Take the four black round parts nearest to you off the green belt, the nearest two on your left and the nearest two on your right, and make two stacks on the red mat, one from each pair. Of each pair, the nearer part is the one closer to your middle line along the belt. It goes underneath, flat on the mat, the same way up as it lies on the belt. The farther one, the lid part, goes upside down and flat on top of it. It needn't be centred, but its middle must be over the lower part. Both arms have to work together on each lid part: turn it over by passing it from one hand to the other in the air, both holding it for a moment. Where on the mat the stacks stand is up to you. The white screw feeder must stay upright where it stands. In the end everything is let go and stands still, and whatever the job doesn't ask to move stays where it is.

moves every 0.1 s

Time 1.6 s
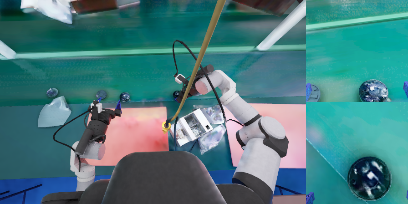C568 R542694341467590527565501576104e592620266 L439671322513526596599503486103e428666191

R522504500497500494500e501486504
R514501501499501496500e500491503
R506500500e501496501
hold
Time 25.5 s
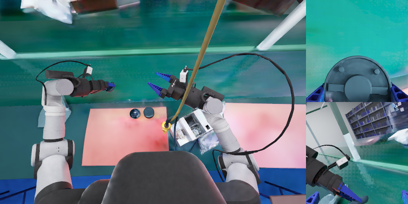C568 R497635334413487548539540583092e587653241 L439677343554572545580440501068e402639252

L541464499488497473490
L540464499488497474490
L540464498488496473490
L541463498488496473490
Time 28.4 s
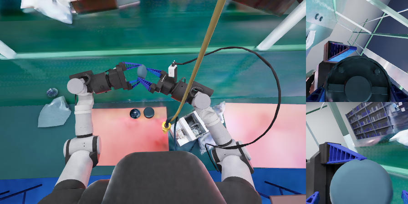C568 R485634340413487548539541583092e580651250 L488633340594501534483415550068e425649256

R491499505
R495499503
R498499502500500500460
R499499501500500500460
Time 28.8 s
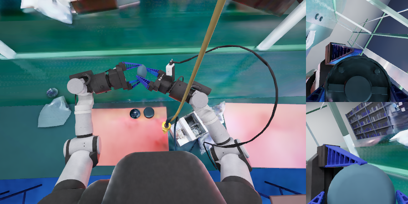C568 R483633341413487548539541583074e579651251 L488633340594501534483415550068e425649256

R499500501500500500460
R499500500500500500460
R499500500500500500460
R500500500500500500460
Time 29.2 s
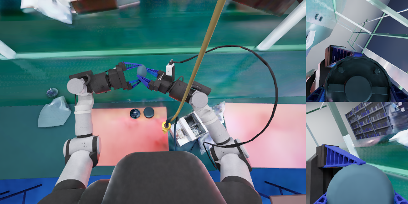C568 R483633341413487548539541582069e579651251 L488633340594501534483415550068e425649256

R500500500
hold
L500500500500500500526
L500500500500500500526
R501500499 L493500497500500500521
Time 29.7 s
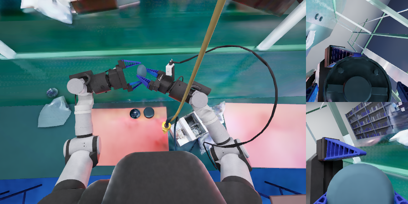C568 R483633341413487548539541583069e579651251 L488633339594501534483415550090e424649256

R503499499 L487500495500500500505
R507505494501498497490 L471499490e479501490
R512511490501497495490 L461498486e474500487
R508523486502493488490 L453500484
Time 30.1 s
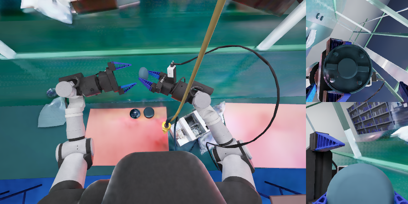C568 R485637337411492544538537585069e581650251 L475633335594501534483415550093e417649252

R501532483503489481490 L452497483
R496538483504486477490 L450496484
R493541483505485475490 L450497484
R493542483505485475490 L454498486
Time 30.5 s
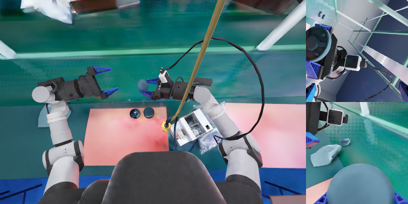C568 R483653330406521525530521593069e584642257 L455631328594501534483415549093e408647248

R493542482505485475490 L458498487
R494542483504485475490 L472498491
R493541483504485475490 L484499495
R493540483504485475490 L494500498e491496494
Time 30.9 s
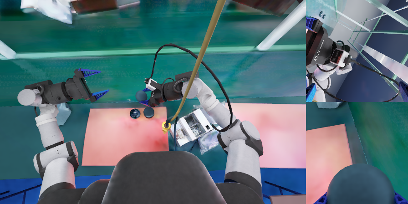C568 R481670322416553507513507599069e580633267 L446630325594501534483415549093e403644247

R492541481504484475490 L497500499e491497494
R493541482504485476490 L500503500
R494541483504485476490
R495534485504487479490
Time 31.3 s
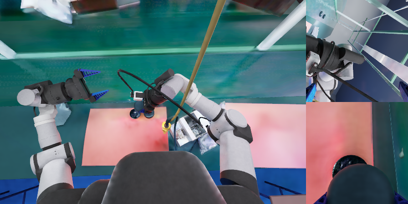C568 R477687315439579495492500600069e568628275 L445631325594501534483415550093e401643246

R496528488503489482490
R498517494502494490490
R499506498501498496490 Le494498496
R501502501 Le494498496
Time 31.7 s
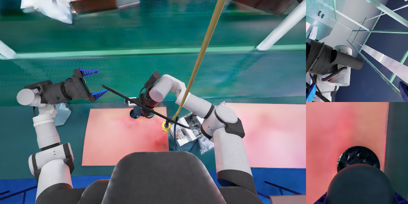C568 R476693312450586493484499599069e560626277 L445630325594501534482415549093e400643245

L500502499
hold
hold
hold
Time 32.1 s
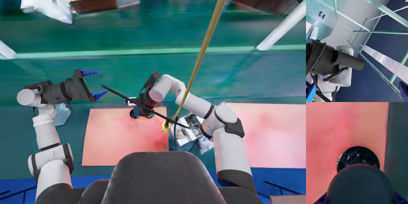C568 R476693312450586493485499599069e560626277 L445631325594501534483415550093e400642245

hold
hold
hold
R494507498
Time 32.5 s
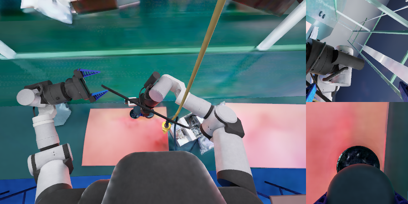C568 R476693313450587493484499599069e560626277 L445631325594501534483415550093e399642245

R488513497
R482521495
R481526495
R488524496
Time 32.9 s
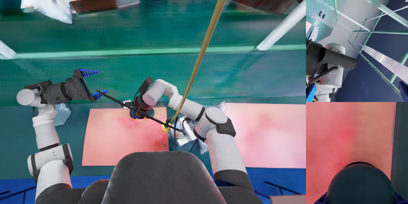C568 R469701311450587493484499599069e553630276 L445631325594501534483415550093e399642245

R497519499
R501512500
R500506499
R500502500500500501525
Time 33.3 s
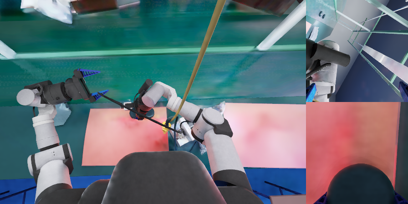C568 R469705311451587493484499599070e551631275 L445631325594501534483415550093e399642245

R500501500500500500525
R500501499499500500521
R500500500500500500505
hold
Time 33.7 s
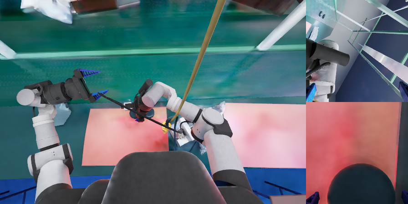C568 R469706311451587493484499599093e551631275 L445631325594501534483415550093e399642245

hold
hold
hold
R502493500
R504485500
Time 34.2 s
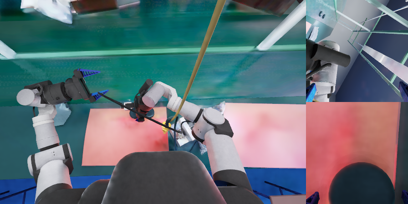C568 R469704311451587493484499599093e553631276 L445631325594501534483415550093e399642245

R510471504500501501500
R516461508500502502500
R529462517500505503500
R537467521500507503500
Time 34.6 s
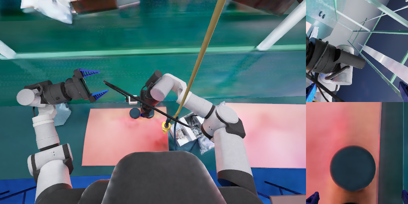C568 R479690316448585495490499599093e563626277 L445631325594501534483415550093e399642245

R543473524500509503500
R542475523500508504500
R532483517500506503500
R521489511500504502500
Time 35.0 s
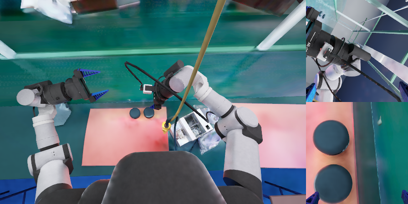C568 R493682324445583501500499600093e574622275 L445631325594501534483415550093e399642245

R509495503
R503498501
hold
hold
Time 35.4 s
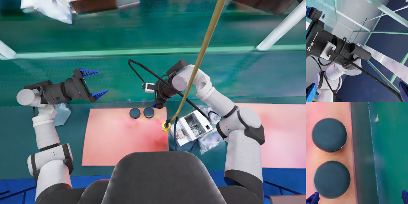C568 R496681325444583502501499600093e576622275 L445631325594501534483415550093e399642245

hold
hold
hold
hold
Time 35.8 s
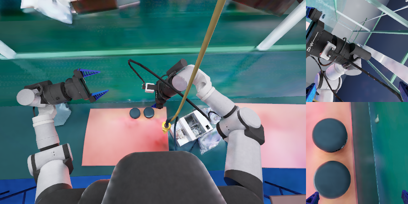C568 R496681325444583502501499600093e576622275 L445631325594501534483415550093e399642245

hold
hold
hold
hold
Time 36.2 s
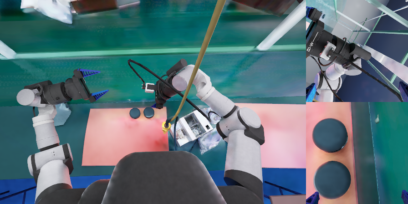C568 R496681325444583502501499600093e576622275 L445631325594501534483415550093e399642245

hold
hold
hold
hold
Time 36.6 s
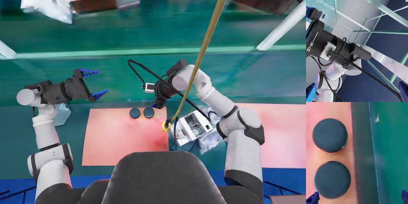C568 R496681325444583502501499600093e576622275 L445631325594501534483415550093e399642245

done
